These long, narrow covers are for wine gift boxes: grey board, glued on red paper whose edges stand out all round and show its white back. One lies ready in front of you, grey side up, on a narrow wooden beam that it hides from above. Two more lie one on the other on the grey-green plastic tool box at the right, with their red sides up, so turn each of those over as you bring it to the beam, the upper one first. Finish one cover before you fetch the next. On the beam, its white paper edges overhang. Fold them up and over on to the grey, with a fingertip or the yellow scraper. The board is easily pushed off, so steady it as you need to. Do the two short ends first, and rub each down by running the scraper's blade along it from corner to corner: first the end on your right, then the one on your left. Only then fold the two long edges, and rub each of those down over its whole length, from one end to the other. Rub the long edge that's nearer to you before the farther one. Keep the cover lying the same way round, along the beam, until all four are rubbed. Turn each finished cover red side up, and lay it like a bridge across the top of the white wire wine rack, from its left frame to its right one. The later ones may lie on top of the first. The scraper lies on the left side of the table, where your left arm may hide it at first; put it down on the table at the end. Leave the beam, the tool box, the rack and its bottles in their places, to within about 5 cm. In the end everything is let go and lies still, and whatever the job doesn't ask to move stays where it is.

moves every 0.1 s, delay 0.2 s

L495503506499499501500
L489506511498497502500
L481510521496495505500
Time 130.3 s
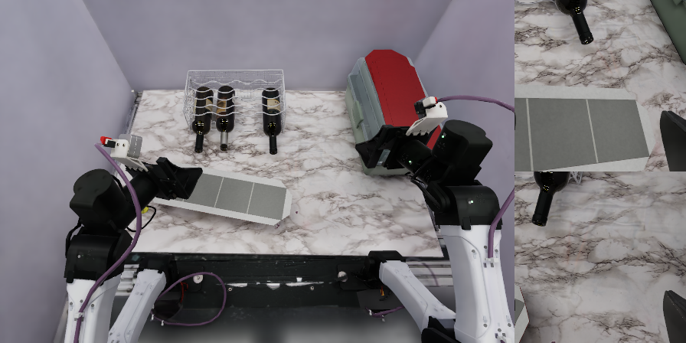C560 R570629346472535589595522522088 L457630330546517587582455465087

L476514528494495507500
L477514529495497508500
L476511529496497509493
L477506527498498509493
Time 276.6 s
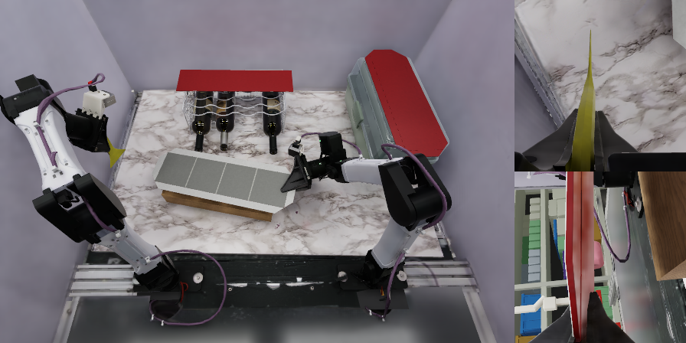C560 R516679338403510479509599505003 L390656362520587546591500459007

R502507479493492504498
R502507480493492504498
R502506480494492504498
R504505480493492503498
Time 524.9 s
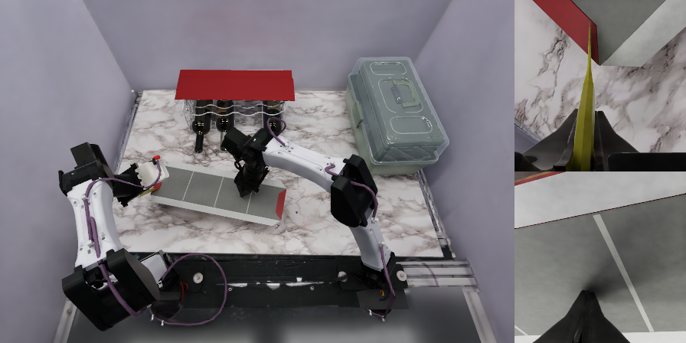C560 R488692340487599505585514449000 L413677336527585545546530417007

R507511498500500494500 L504487486499501497494
R507511498500500494500 L506482491
R507511498500500494500 L507477496
R507511498500500494500 L514478508497499498494
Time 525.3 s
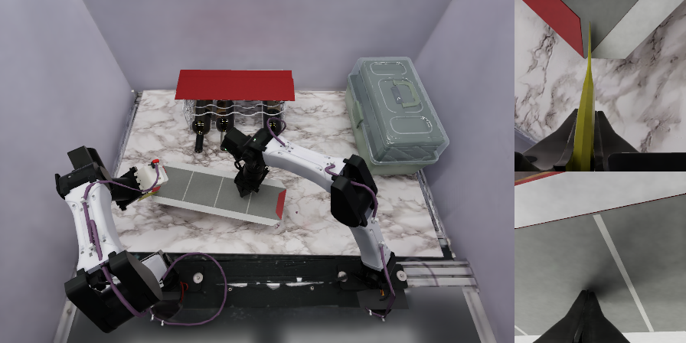C560 R488692340487599505585514449000 L413676333529585544545528415007

R507511498500500494500 L522482517493497497494
R507511498500500494500 L522488516492497497494
R507511498500500494500 L519497518489493497494
R507511498500500494500 L515502519488490499494
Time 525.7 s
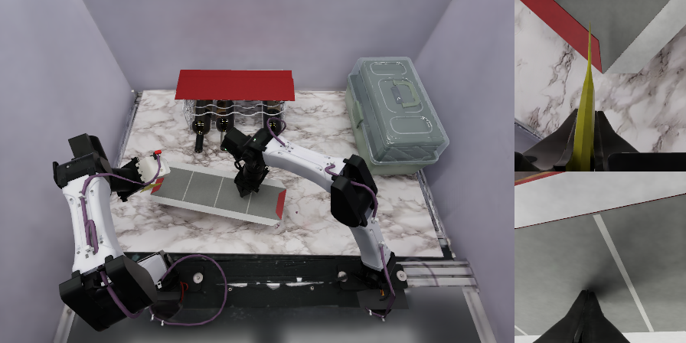C560 R488692340487599505585514449000 L420669340534584542540528413007

R507511498500500494500 L517502527488489500494
R507511498500500494500 L512501523491490501494
R507511498500500494500 L510500525493489501494
R507511498500500494500 L511499527493489501494
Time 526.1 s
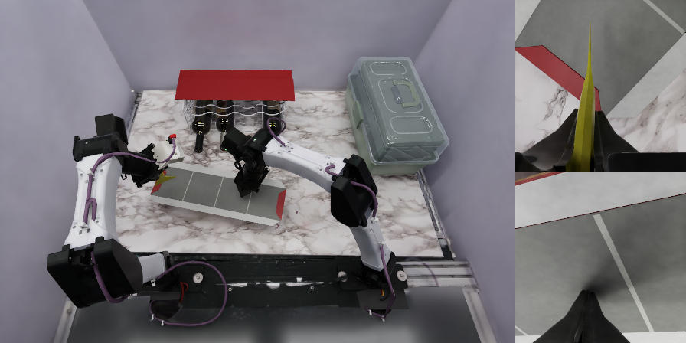C560 R488692340487599505585514449000 L429670347536587533542517411007

R507511498500500494500 L516499533492490501494
R507511498500500494500 L513500528494492502494
R507511498500500494500 L512501526493491502494
R507511498500500494500 L512499527493491502494
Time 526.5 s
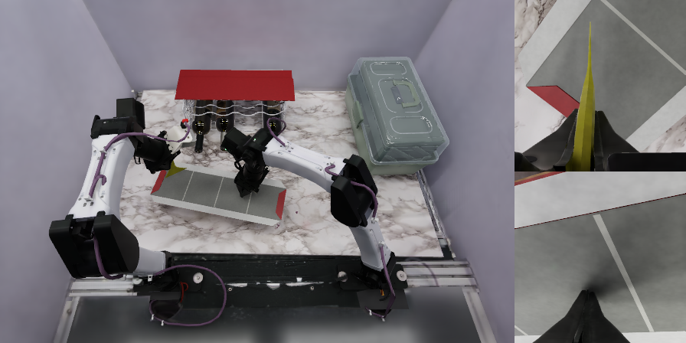C560 R488692340487599505585514449000 L436670356537588529545510411007

R507511498500500494500 L518498533492491502494
R507511498500500494500 L513501524492492502494
R507511498500500494500 L511503517491492502494
R507511498500500494500 L507502513491492502494
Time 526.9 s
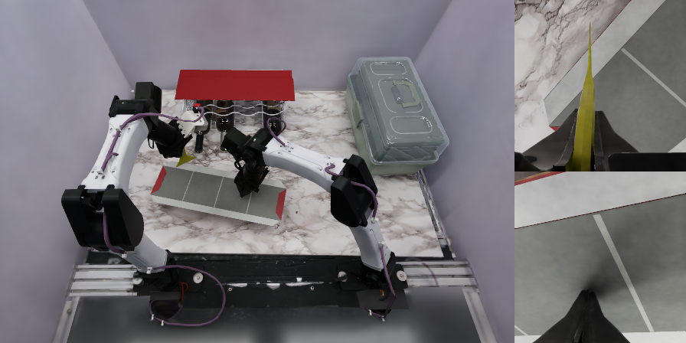C560 R488692340487599505585514449000 L443670367537589526547506412007

R507511498500500494500 L508499515492493502494
R507511498500500494500 L508501513493494502494
R507511498500500494500 L505502508493494503494
R507511498500500494500 L502501503493494503494
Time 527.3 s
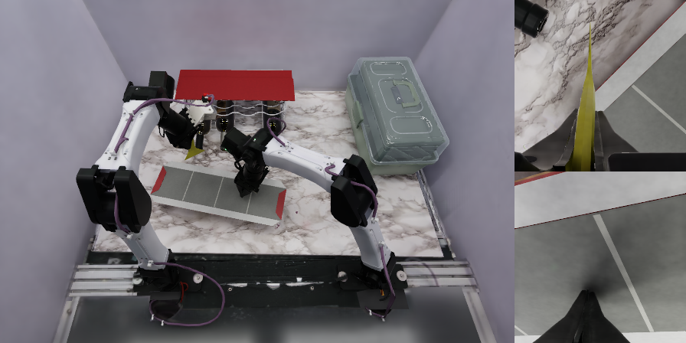C560 R488692340487599505585514449000 L447670374538590522550501413007

R507511498500500494500 L500500503494494503494
R507511498500500494500 L499500502495495503494
R507511498500500494500 L498502501495495503494
R507511498500500494500 L499502501495496503494
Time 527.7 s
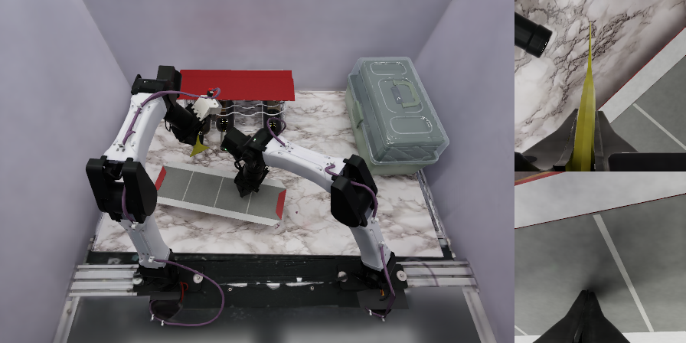C560 R488692340487599505585514449000 L450670377538590520551498414007

R507511498500500494500 L499501502495496503494
R507511498500500494500 L499501502495496503494
R507511498500500494500 L497501499496496503494
R507511498500500494500 L495501496496496503494
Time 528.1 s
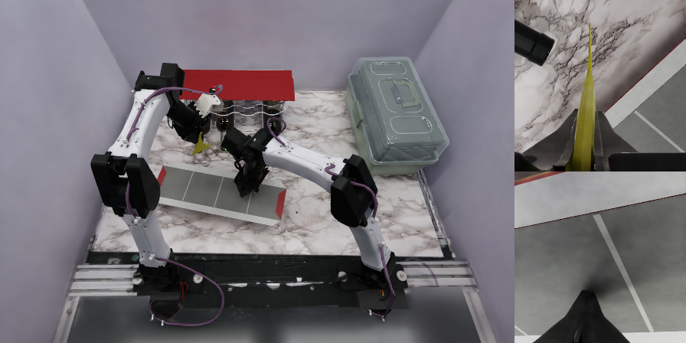C560 R488692340487599505585514449000 L452670379538590519551496414007

R507511498500500494500 L494501495497496503494
R507511498500500494500 L494500495497496504494
R507511498500500494500 L494500496497496504494
R507511498500500494500 L495500497498497503494
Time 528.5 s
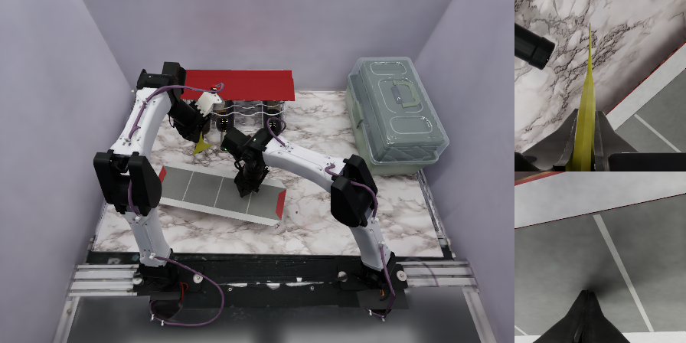C560 R488692340487599505585514449000 L452671379538591518552495415007

R507511498500500494500 L496500498499498503494
R507511498500500494500 L497501499
R507511498500500494500 L498501499
R507512498500500494500
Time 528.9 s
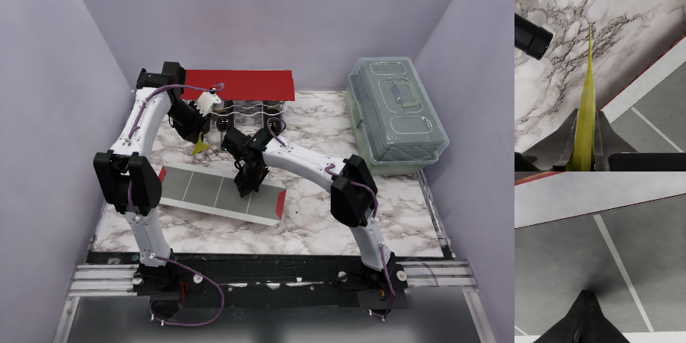C560 R488692340487599505585514449000 L450670378535592517555495416007

R507511498500500494500
R507511498500500494500
R507511498500500494500
R507511498500500494500 L501516501
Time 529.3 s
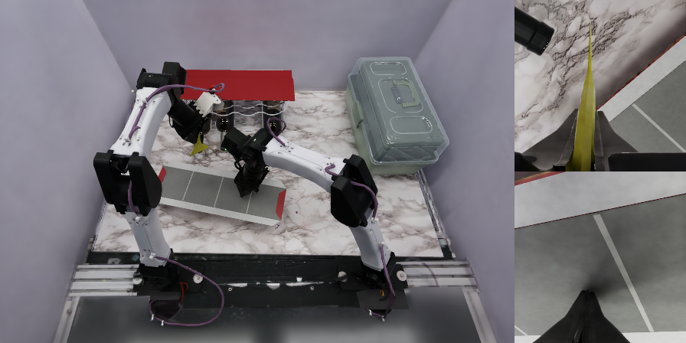C560 R488692340487599505585514449000 L450671378534592517555495416007

R507511498500500494500 L501531501
R507511498500500494500 L501529501
R507511498500500494500 L501528502
R507511498500500494500 L501524508505500499494
R507511498500500494500 L500522501505500499494
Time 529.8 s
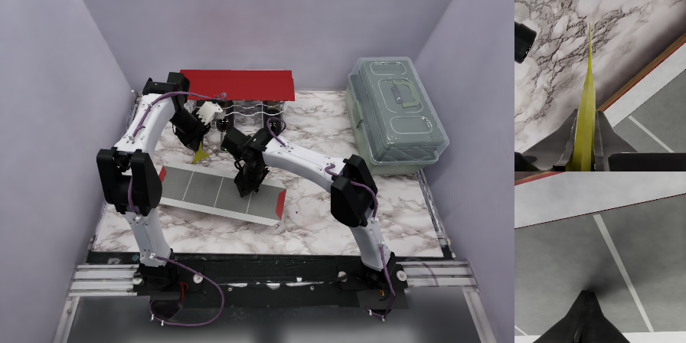C560 R488692340487599505585514449000 L450680376534593513555492417007

R507511498500500494500 L499514495505500499494
R507511498500500494500 L498502492506500499494
R507511498500500494500 L497492489507500499494
R507511498500500494500 L497484491508500499494
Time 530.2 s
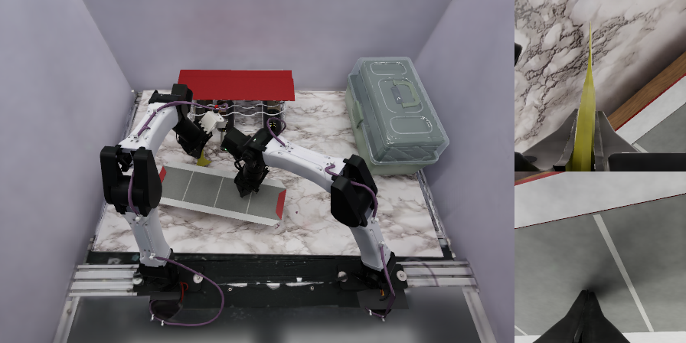C560 R488692340487599505585514449000 L450690374534594511555490417007

R507511498500500494500 L497482491507500499494
R507511498500500494500 L497476494506500499494
R507511498500500494500 L497472495506500499494
R507511498500500494500 L497469495506500499494
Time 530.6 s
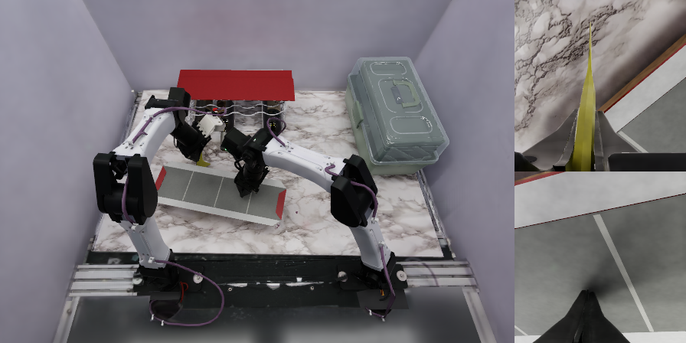C560 R488692340487599505585514449000 L450686371534593515555493416007

R507511498500500494500 L497465495508500498494
R507511498500500494500 L497466493510500498494
R507512498500500494500 L496469488510501498494
R507511498500500494500 L496477482510501498494
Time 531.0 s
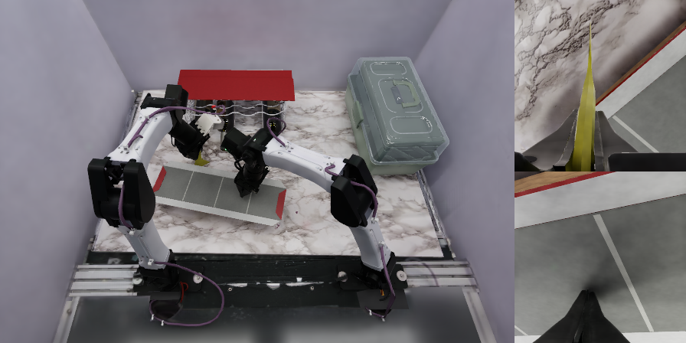C560 R488692340487599505585514449000 L449680370534592518555496416007

R507511498500500494500 L495488477508501498494
R507511498500500494500 L494497476507501498494
R507511499500500494500 L494501476505501498494
R507511499500500494500 L494504476502500498494
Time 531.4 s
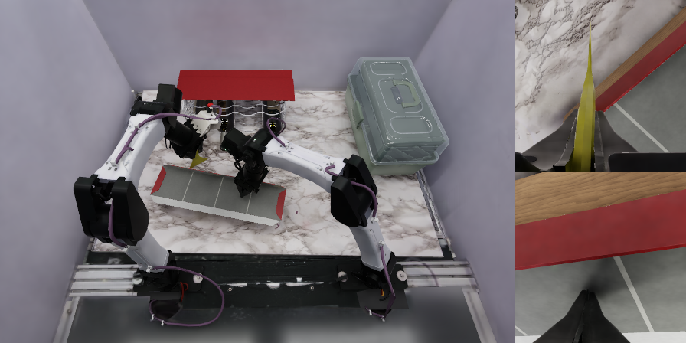C560 R488692340488599505585514449000 L449675366535589528554504416007

R507511498500500494500 L494506479
R507511498500500494500 L495504487
R507511499500500494500 L496502492503501498494
R507511499500500494500 L497492495503501498494
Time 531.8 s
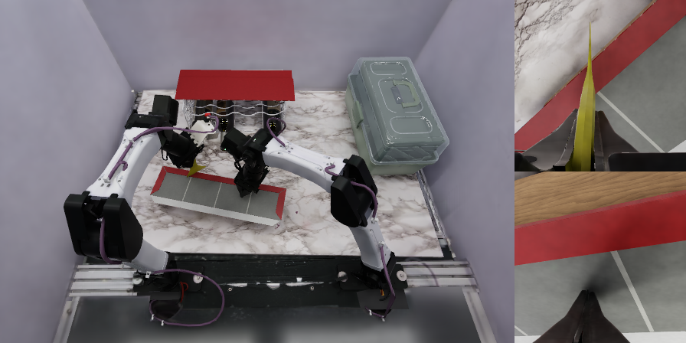C560 R488692340488599506585514449000 L448676358535590527555504416007

R507511499500500494500 L497483496502501498494
R507511499500500494500 L497476497
R507511499500500494500 L498467499503501498494
R507511499500500494500 L497473495504501498494
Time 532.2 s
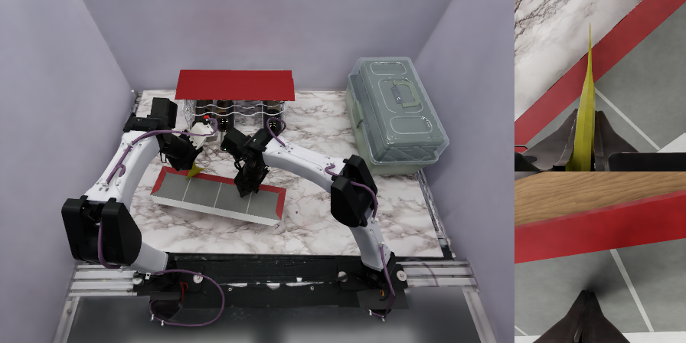C560 R488692340488599506585514449000 L447675357535590526555503417007

R507511498500500494500 L496483487502502498494
R507511499500500494500 L492493471
R507511499500500494500 L489495460
R507511498500500494500 L490498462501502498494
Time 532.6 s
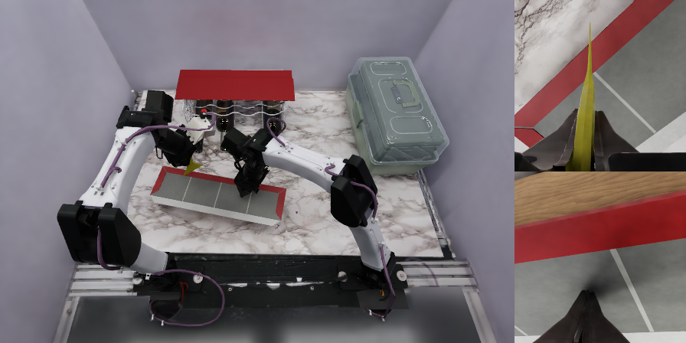C560 R488692340488599506585514449000 L446669356535589529555505417007

R507511498500500494500 L491498459501502498494
R507511499500500494500 L492500460501503498494
R507511499500500494500 L491504457500503497494
R507511499500500494500 L490503454500503497494
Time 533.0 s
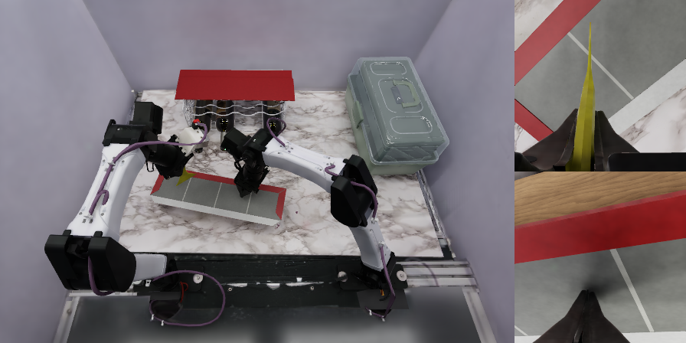C560 R488692340488599506585514449000 L442668344534589530556506417007

R507511499500500494500 L491502453501503497494
R507511498500500494500 L493504455500504497494
R507511498500500494500 L493506454499504497494
R507511499500500494500 L493508453499504497494
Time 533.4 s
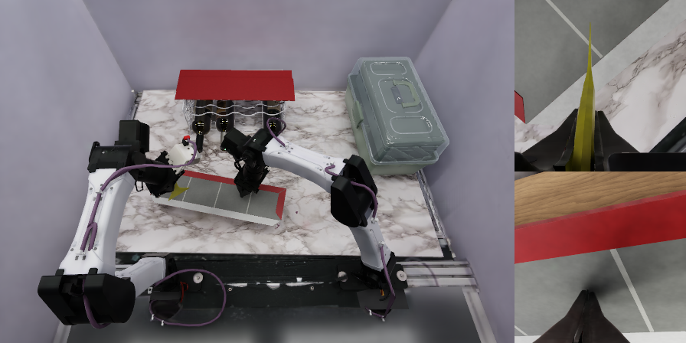C560 R488692340488599506585514449000 L438668331534589532557507418007

R507511499500500494500 L496508464498504497494
R507511498500500494500 L500508472498505497494
R507511498500500494500 L503508481499505497494
R507512499500500494500 L504524487499504496494
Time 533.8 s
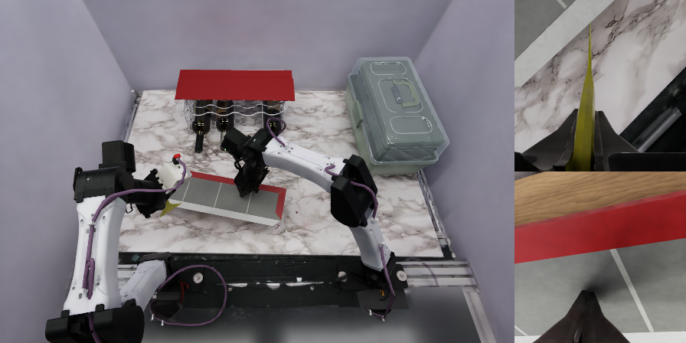C560 R488692340488599506585514449000 L434668320533589532557508418007

R507511499500500494500 L504537491499503496494
R507511498500500494500 L505544497500503497494
R507511499500500494500 L504542505503503497494
R507511499500500494500 L504530515505503498494
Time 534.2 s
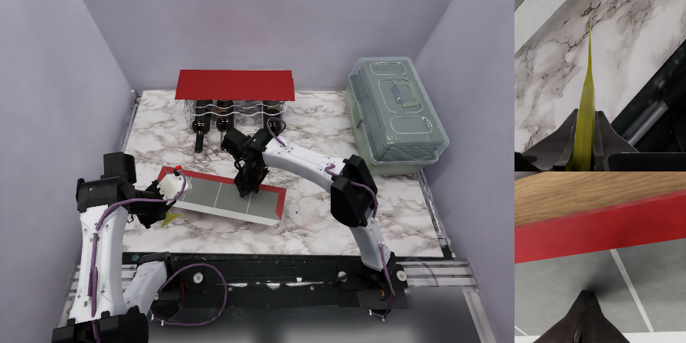C560 R488692340488599506585514449000 L435677315535590526556503417007

R507511498500500494500 L504519521506502498494
R507511499500500494500 L505508525507502498494
R507511499500500494500 L506504525505501498494
R507511499500500494500 L506502520502500497494
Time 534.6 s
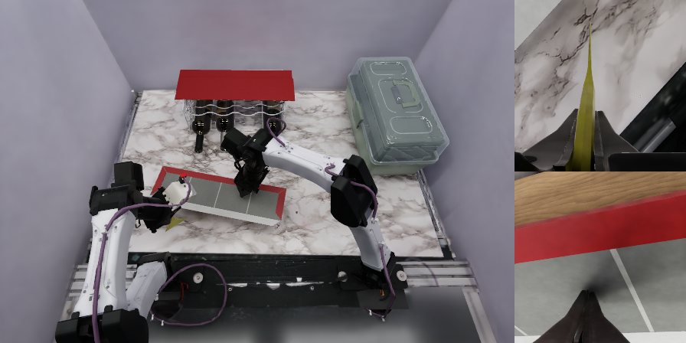C560 R488692340488599506585514449000 L435684318535589529555506416007

R507511499500500494500 L505498516502500497494
R507511499500500494500 L503486513502499498494
R507511498500500494500 L503476512502500499494
R507511498500500494500 L503470512502500499494
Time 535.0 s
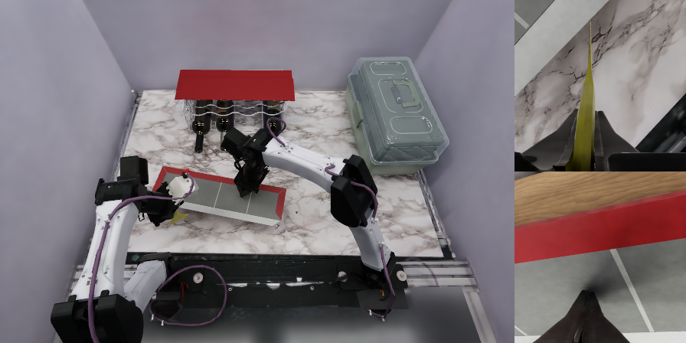C560 R488692340488599506585514449000 L436686321536590526554503416007

R507511499500500494500 L503474506498500499494
R507511498500500494500 L503482505497499499494
R507511498500500494500 L503485506497500499494
R507511498500500494500 L503489507497500500494
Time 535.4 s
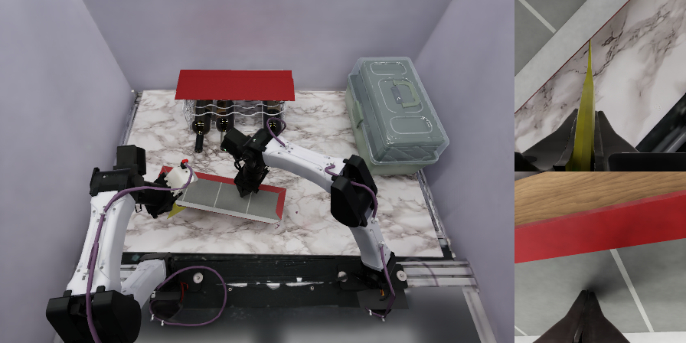C560 R488692340488599506585514449000 L436678325536590526554503416007

R507511498500500494500 L502491509497499500494
R507511498500500494500 L503493512496499500494
R507511498500500494500 L503495514496499501494
R507511498500500494500 L503496517497499501494
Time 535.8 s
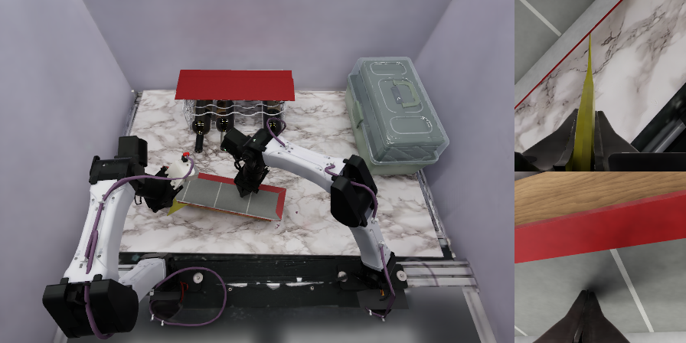C560 R488692340488599506585514449000 L437675326536591522554499416007

R507511498500500494500 L503497519499500500494
R507511498500500494500 L503498521500499500494
R507511498500500494500 L503499524501499500494
R507512498500500494500 L504499528
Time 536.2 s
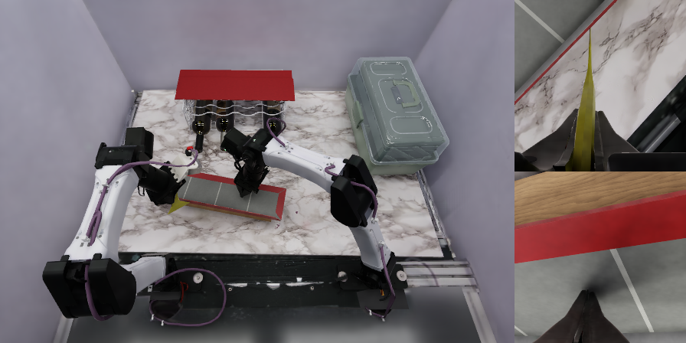C560 R488692340488599506585514449000 L438676329535593514554493416007

R507511498500500494500 L504498532506500500494
R507511498500500494500 L504496536508500499494
R507512498499500494500 L505495540510500499494
R507512498499500495500 L505494542512500499494
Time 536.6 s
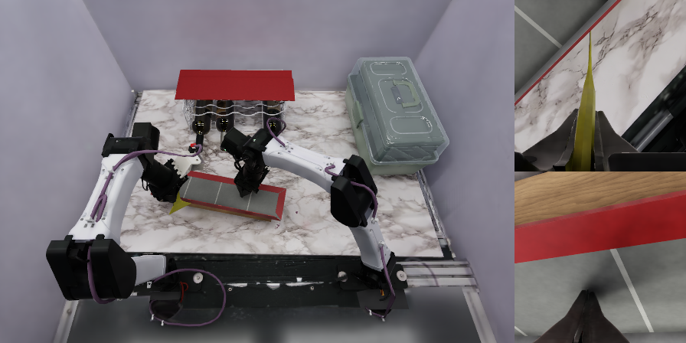C560 R488692340488599506585514449000 L439677330533594507555487417007

R507512497499500495500 L505493541513501499494
R507512495498500495500 L504483537514501498494
R507511495498500495500 L504473535514501498494
R507511495498500495500 L504466534515501497494
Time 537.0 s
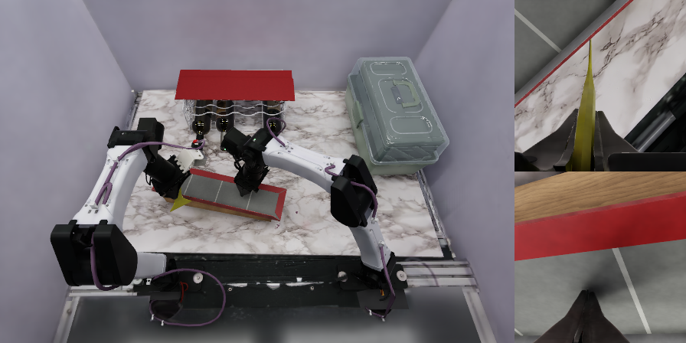C560 R488692341488599507585514449000 L439678333532595504555485418007

R507511495498500495500 L504462533516501497494
R507511494497499495500 L504473527514501497494
R507511494497499495500 L504488513506501497494
R506511495498499496500 L504498504501501497494
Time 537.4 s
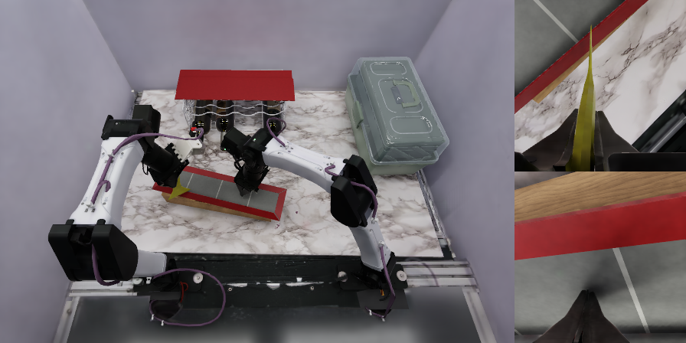C560 R488692341488599508584514448000 L439668341532593516555496417007

R506511495498499496500 L504499503501501497494
R506511495498499496500 L504499503501501497494
R506511494497499496500 L504498503501501497494
R506511495497499496500 L503498503501501497494
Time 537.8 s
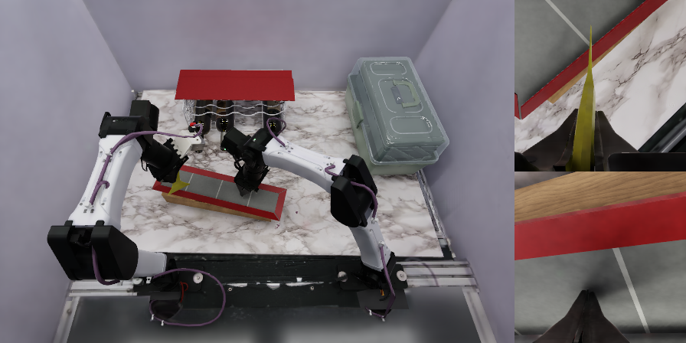C560 R488692341488599508584514448000 L439668341532593516555496417007

R506511495497499496500 L503499503
R506511495498499496500 L502499502
R506511495498499496500 L501499502
R506511495498499496500
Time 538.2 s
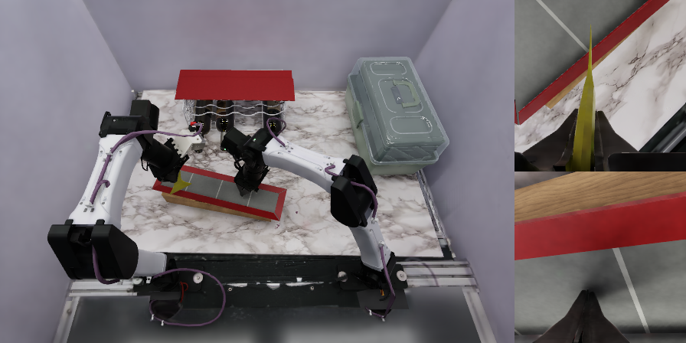C560 R488692341488599508584514448000 L441668342534593516555494417007

R506511494497499496500 L499499502
R506511494497499495500
R506511494497499495500
R506511495498499496500
R506511495498499496500
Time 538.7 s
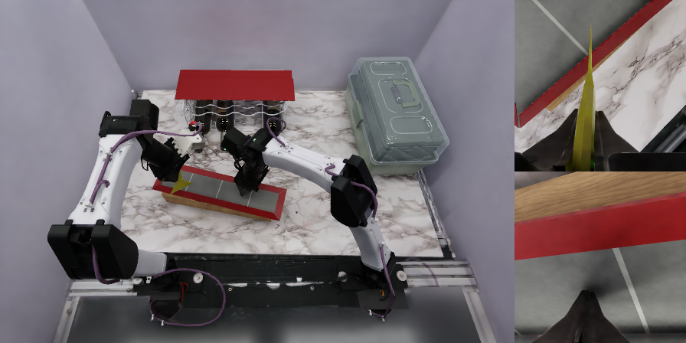C560 R488692341488599508584514448000 L441667342535592517554494416007

R505511495498499496500 L499509503505503499494
R506511495497499496500 L499518507509506497494
R506511495497499496500 L499525505508505497494
R506511495498499496500 L498526501506504498494
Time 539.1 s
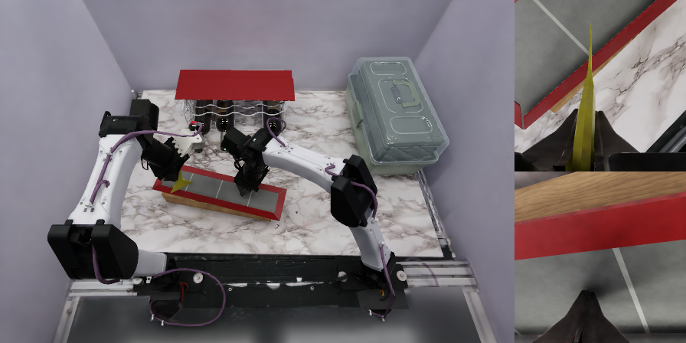C560 R488692341488599508584514448000 L441669344536591519552497415007

R506511495498499496500 L499520501504502499494
R506511495498499496500 L499517499
R506511495497499496500 L498513496
R506511494497499496500 L498510494499499500494
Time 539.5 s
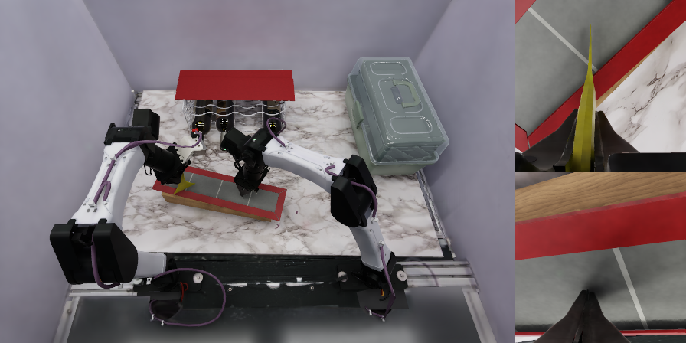C560 R488692341488599508584514448000 L441676345538590521549499413007

R510505492496499494500 L499497495500499500494
R513500490495499493500 L499487497501499500494
R513492489495498493500 L499475496
R514484488495498494500 L499463496
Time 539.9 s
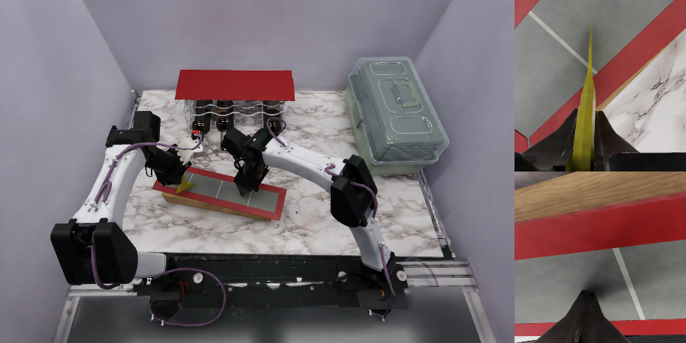C560 R488692341489599508584514448000 L441676345539590521549499413007

R511470491498496499514 L499471493
R507456495501495506506 L499485489497499500494
R501454500503495509505 L499500486494499499494
R500448504507494518500 L499503487495499499494
